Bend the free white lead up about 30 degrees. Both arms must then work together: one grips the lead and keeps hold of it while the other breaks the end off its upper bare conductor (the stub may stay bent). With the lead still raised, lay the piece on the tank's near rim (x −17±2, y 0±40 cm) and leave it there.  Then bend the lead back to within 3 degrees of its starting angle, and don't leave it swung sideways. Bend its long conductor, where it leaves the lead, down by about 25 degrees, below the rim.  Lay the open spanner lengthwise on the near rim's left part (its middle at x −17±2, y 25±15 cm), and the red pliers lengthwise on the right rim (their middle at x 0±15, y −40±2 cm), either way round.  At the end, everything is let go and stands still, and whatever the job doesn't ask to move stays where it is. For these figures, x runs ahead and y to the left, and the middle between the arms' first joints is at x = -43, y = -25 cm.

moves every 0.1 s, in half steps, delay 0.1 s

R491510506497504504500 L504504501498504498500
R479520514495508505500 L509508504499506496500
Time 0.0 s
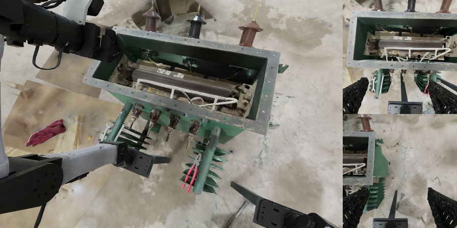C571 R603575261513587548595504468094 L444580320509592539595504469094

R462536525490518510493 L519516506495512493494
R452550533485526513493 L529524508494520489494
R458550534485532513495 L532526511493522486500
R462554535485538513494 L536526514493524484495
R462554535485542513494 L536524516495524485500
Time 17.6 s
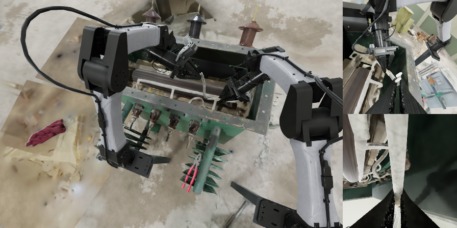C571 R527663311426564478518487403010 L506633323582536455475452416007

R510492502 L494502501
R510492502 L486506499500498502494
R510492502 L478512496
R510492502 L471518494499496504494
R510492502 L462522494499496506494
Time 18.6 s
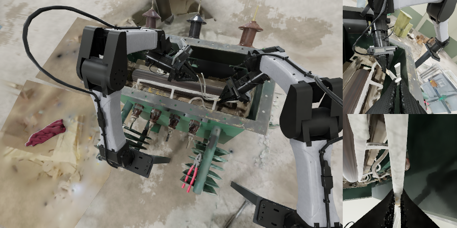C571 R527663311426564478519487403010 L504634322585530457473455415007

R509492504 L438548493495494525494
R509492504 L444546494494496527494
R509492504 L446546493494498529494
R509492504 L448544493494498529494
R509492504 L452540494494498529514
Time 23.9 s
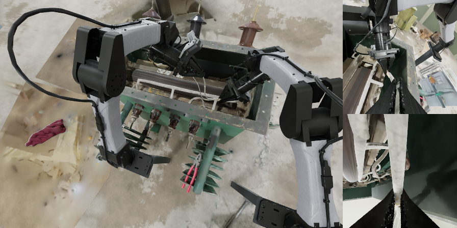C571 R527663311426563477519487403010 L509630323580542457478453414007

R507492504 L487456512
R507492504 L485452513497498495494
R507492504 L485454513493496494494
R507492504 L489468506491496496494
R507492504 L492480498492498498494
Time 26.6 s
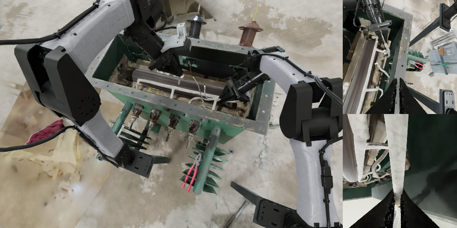C571 R527663311426563477519487403010 L489614316548582468484472405007

R506494501 L389534485538522582494
R504494501 L387540485538520583494
R502496500 L392558490542516580494
R502498500 L398570497549514578494
R500498500500500500491 L410580512559510571494
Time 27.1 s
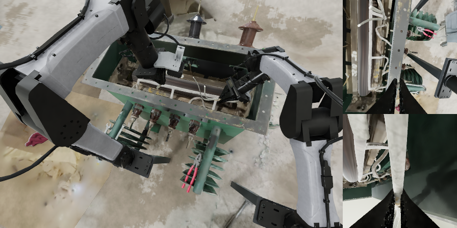C571 R527663311426563477519487403010 L473618310508599485478487403007

L422584529568508565494
L432584541573508560494
L439580549576506557494
L450568553565504550494
L462558553553502542494
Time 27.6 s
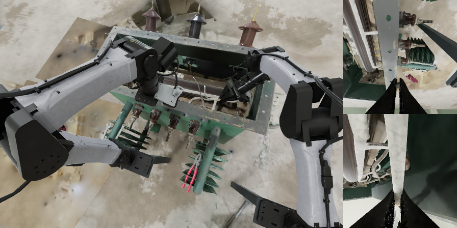C571 R527663311426563477519487403010 L460634305474596513468504405007

L475548552536498534494
L479552543518496532494
L479558530505496534494
L479556524499498533494
L483540525503498525494
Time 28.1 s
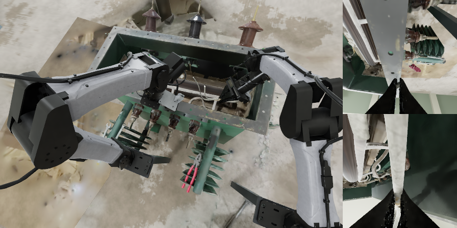C571 R527663311426563477519487403010 L457644308459589520466505406007

L488528528508500522494
L490516529513500517494
L490510527513500515494
L487508524513500515494
L487508524513500515494
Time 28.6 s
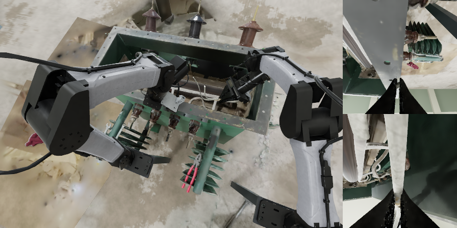C571 R527663311426563477519487403010 L457648308456588516466500406007

L487508522513500515494
L487508522513500515494
L488506520512500513494
L490500516510500510494
L491498512509502508494
L494498507505502505494
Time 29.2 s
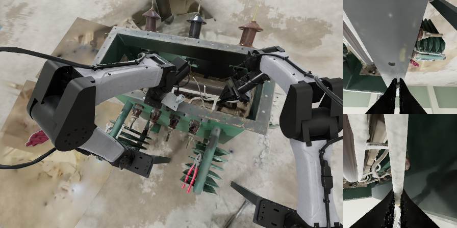C571 R527663311426563477519487403010 L456649311452585520467503406007

hold
hold
L499502496
L499502494
L499502494
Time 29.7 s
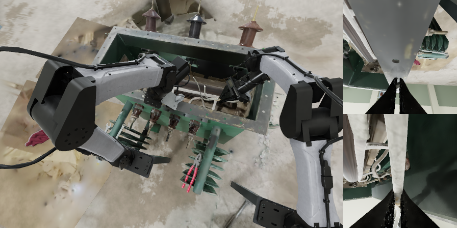C571 R527663311426563477519487403010 L456649312450584522466505406007

L499502494
L499502496
L499502496
L499502496
L497502495
L499502496
L499502496
L499502496
L499502496
L499502496
L499502496
L498504498
L500506498
L500508498
L502508500498500500506
L502508500
L504506503500500498514
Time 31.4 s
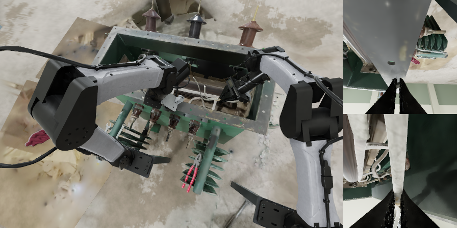C571 R527663311426563477519487403010 L455649311449584521466503406007

L505504503500500498506
L505502503
L505502503
L505502503
L505500503
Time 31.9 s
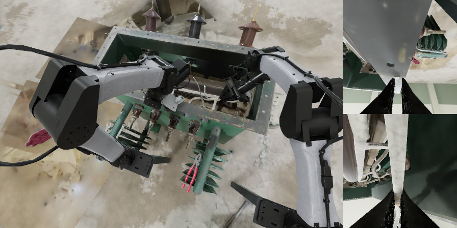C571 R527663311426563477519487403010 L455650311449584521466503406013

L504500503
L504500503500500498513
L504500503500500498513
L502500500500500498507
hold
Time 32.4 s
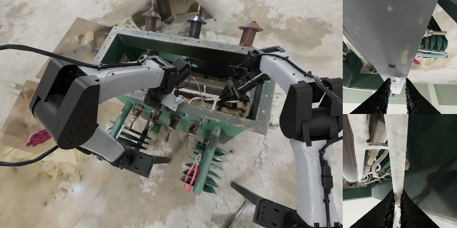C571 R527663311426563477519487403010 L455650311450584521466503406025

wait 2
L502490500
L502480500
L504458499
L506436499
L508428502497500493500
L505428503495498487500
L503446507485498476505
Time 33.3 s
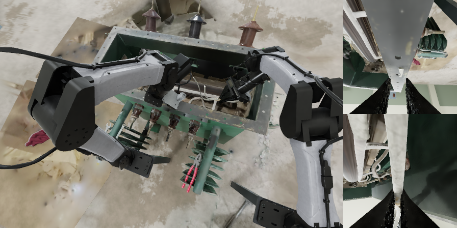C571 R527663311426563477519487403010 L458645312452585521465504406026

L504462511478498469505
L503476515473498462500
L511480517472502457500
L517484516471504455500
L521486517471506453500
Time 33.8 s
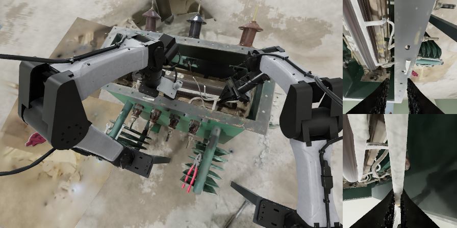C571 R527663311426563477519487403010 L458641317469595509469499405030

L521492515469506455505
L522498513467506454505
R498502500 L522498511465506452500
R498504500501500496491 L524494511465504452500
R492508498502500488491 L523492509467504452500
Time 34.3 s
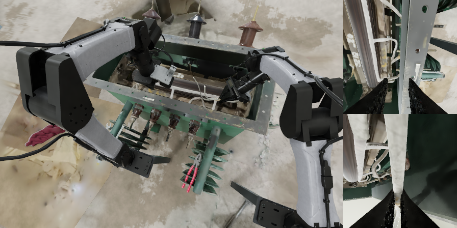C571 R527663311426563477519487403010 L460641323496600493467492406034

R488514498502500480491 L525490507467504452500
R482522496504500470491 L521488498472504459500
R476528497506500462491 L517486495476502466500
R478534499505500454491 L515484487482502478500
R474542499506500450491 L511484486487500485500
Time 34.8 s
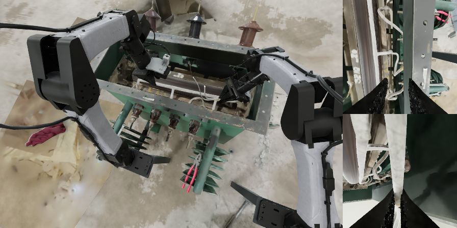C571 R526663310430568479518488402010 L463642327517596480463487408034

R470548498507502448491 L507486487490500490500
R468552497507502448491 L504486489491498492500
R468556497506502450491 L502488490491498494500
R470556498505504454491 L502488492493496494500
R472552498506504462491 L499490494493496496500
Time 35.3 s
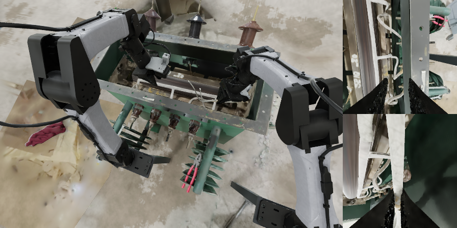C571 R524665310447583480517487402010 L464641326521595477462487409034

R474552499505504464491 L499496494495498497500
R474552499505504466491 L501498496
R474554499505504464491
R474556499505504464491
R476552499507504469491
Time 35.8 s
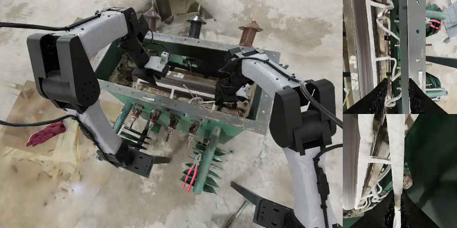C571 R522668310459589482515487402010 L464640325523594475463485408034

R478550499506504473491
R478548499504504478491
R480544500504504482491
R480544500503504484491
R480542500503504484491
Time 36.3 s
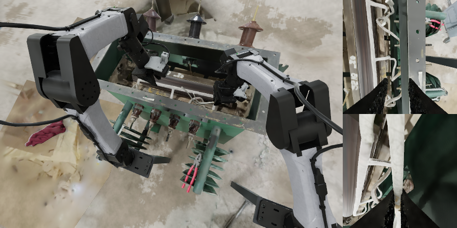C571 R521669310465592483514487402010 L464640325523594475463485409034

R480542500503504484491
R482540500502504488491
R484536501501504494491
R485532501
R487528501
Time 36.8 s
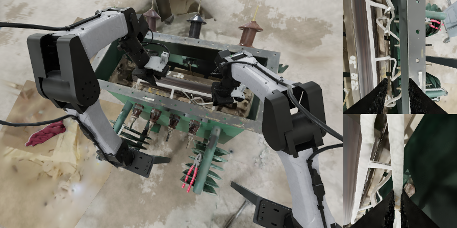C571 R520671309473595485513488402010 L464640325523594475463485409034

R487526501499504506491
R487526501499504506491
R488526500499504506491
R487524501499504506491
R488526500499504504491
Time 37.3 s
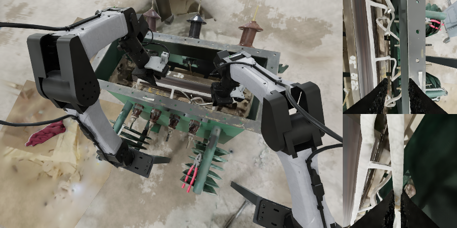C571 R520671309475596485513488402010 L464640325523594475463485409034

R488530500500504502491
R488534500499504496491
R488540500500504490491
R487538501499504494491
R488536500499502494491
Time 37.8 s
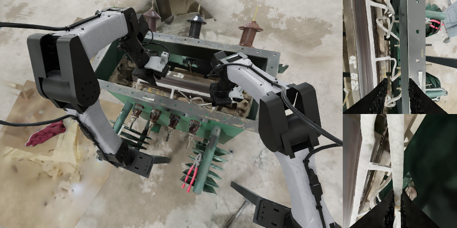C571 R519673309480597486512488401010 L464640325523594475463485409034

R490536500499502494491
R490534500
R490532500
R490528500
R490526500498502508491
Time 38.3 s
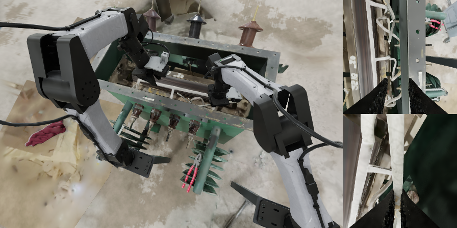C571 R519674309487598487511488401010 L464640325523594475463485409034

R492526500498502508491
R490526500498502508491
R490526500498502508491
R490526500498502508491
R490526500498502508491
R490526500498502508491
R492526500498502508491
R492526500498502508491
R492522500498502508491 L508508500500500502500
R492520500499502506491 L519516498497502504500
R494512499499500504491 L535530497492502507500
R498506500500500502491 L552540495488504510500
R498502500 L562544497487504512500
R498500500500500502491 L562542499489502512500
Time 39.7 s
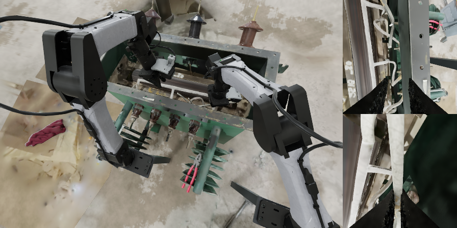C571 R519674309487598487511488401010 L469645324520593470460479411034

L554540497491500512500
L550538496491498512500
L539536492494496509500
L527534487496496507500
L518532483499494506500
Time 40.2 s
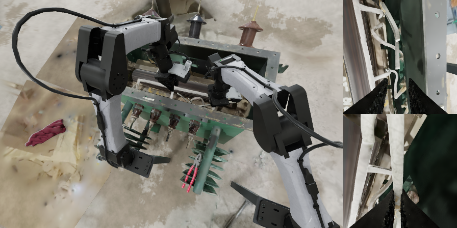C571 R519674309487598487511488401010 L480654323514592464458472414034

L515536479497494504500
L512542470495496505500
L513544468495496505500
L514538470495496503500
L512534474495496503500
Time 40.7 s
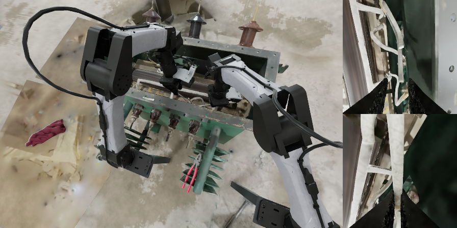C571 R519674309487598487511488401010 L483659321513593464458473413034

L506522479496496501500
L504516482496496501500
L502510482495496503500
L502506482493496503500
L500506482493496503500
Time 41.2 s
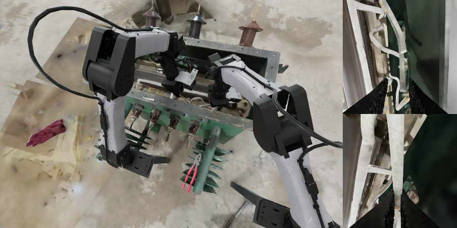C571 R519674309487598487511488401010 L484662321513593465459474413034

L500506482493496503482
L500506482493496503482
L500504488496498501490
L501500494
L501500496
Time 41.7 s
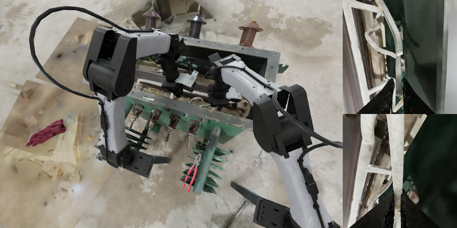C571 R519674309487598487511488401010 L484663319512592464460471413017

hold
L500500498498500498489
L502498500500500498489
hold
hold
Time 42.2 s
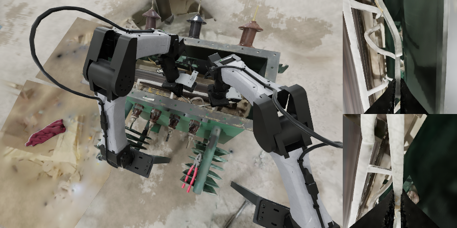C571 R519674309487598487511488401010 L484663318513592463461471413009

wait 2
L500498500500500500492
L500500500500502500492
L498504500501502494493
L498508500502502490493
L496516499502502482493
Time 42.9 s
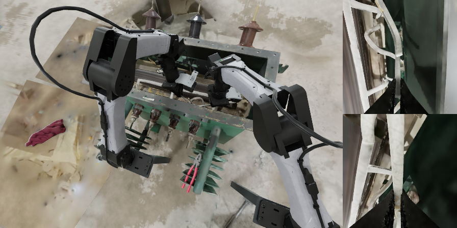C571 R519674309487598487511488401010 L484663318514592463461471413008

L494516499504504480493
L496514499506504483493
L498512500508506483493
L498510500508506483493
L498508500507506485493
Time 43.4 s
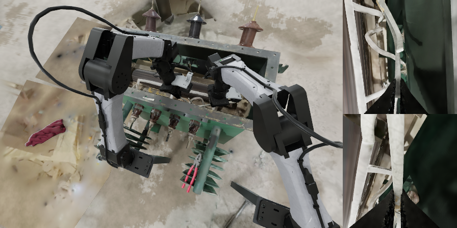C571 R519674309487598487511488401010 L483667318525590463460475412008

L498506500507506487493
L500506500506506489493
L500502500506506491493
L500498500505506495493
L500496500505506497493
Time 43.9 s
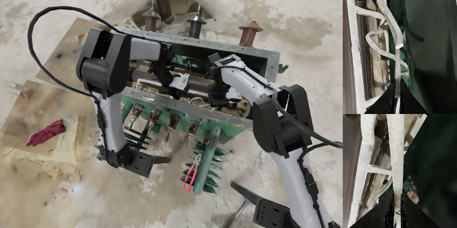C571 R519674309487598487511488401010 L482669318531588465458479411008

L500496500504506499493
L500496500504506499493
L500496500504506499493
L500496500504506499493
L500496500504506499493
L500496500504506499493
L500496500504506499514
L500494500504506499500
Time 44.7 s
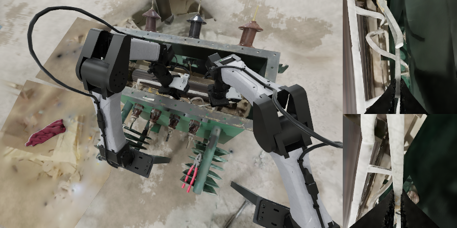C571 R519674309487598487511488401010 L482669318532588465458480412009

L500494500
L500492510502496502491
L497492514501492504491
L496492511499492504494
L494492507497492505500
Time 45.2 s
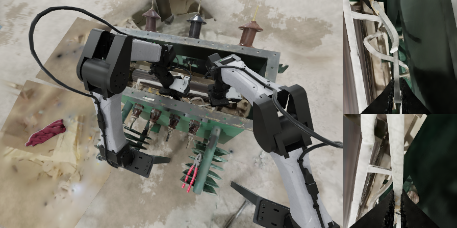C571 R519674309487598487511488401010 L483670317532588465452483414012

L495492505497494504500
L497492504499496504500
L498494502500498502519
L498498502500498502519
L499502504500498500511
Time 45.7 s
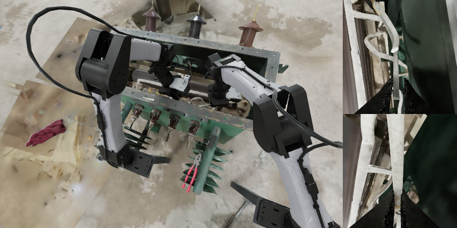C571 R519674309487598487511488401010 L483668317531588465454481413025

L501504506
L501504506
L501504506
L498496510
L493488513
L486470519500498500500
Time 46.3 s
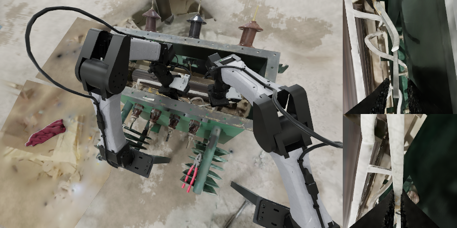C571 R519674309487598487511488401010 L483668318531588465455481412030

L477454522498496502500
L470436518494488507500
L467424511494478511500
L463414500490464518500
L460410494487450524500
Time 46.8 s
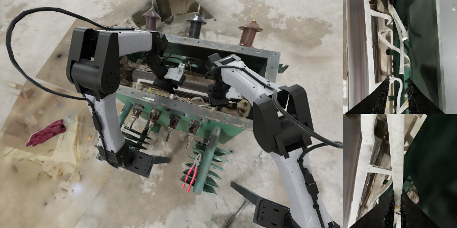C571 R519674309487598487511488401010 L478658324532589469464481409030

L458414493486440528500
L457420493486434530500
L451446492489428532500
L445468489491424533500
L438490485495420536500
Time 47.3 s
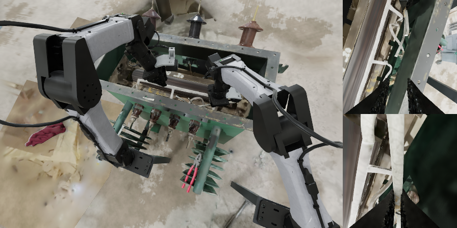C571 R519674309487598487511488401010 L470642325529593477504475403030

L436504485495418536500
L438510495501416535500
L440508506507416536500
L437508509509414535500
L436506511511414535500
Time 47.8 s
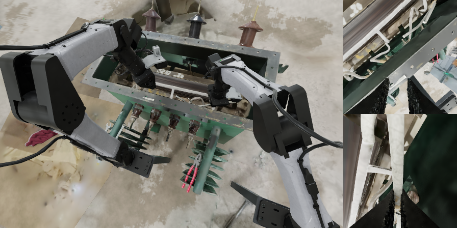C571 R519674309487598487511488401010 L458638321517598486554479419030

L434508511511414537500
L434508511511414537500
L443508511510426533500
L449510510510438529500
L465512511508458520500
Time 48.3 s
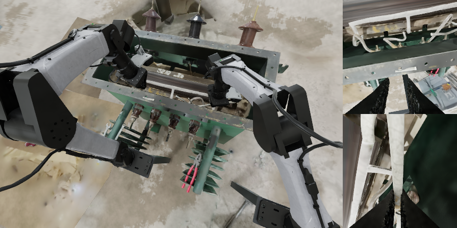C571 R519674309487598487511488401010 L447637321501600493589496454030

L478512510508476512500
L488512510507488508500
L492512509507494506500
L494512509507496506500
L494512509507498504500
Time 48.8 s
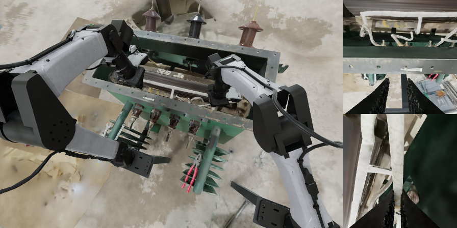C571 R519674309487598487511488401010 L444637321496600494594501467030

L496510509505500503500
L498506510
L500502508
hold
hold
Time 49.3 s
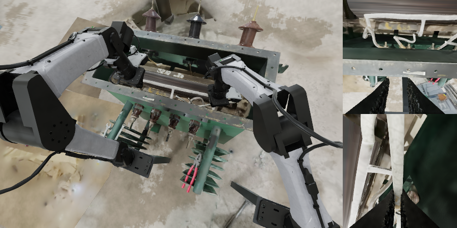C571 R519674309487598487511488401010 L444638323495600497594504468030

hold
L501502496
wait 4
R500500500500500500507 L487500495
L475500491
R500500500500500500514 L444500482
R498500500500500500514 L419498477
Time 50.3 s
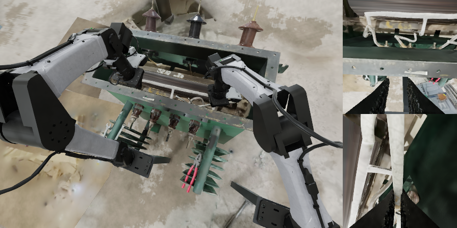C571 R519674309487598487511489401012 L441639322494600496595504469030

R502496498500500498522 L401496475502504498505
R509494498499500496513 L397496474502508498505
R518476502499500496509 L397498474502512500500
R523458505 L397498474502514500500
R533430509 L397500474502514500500
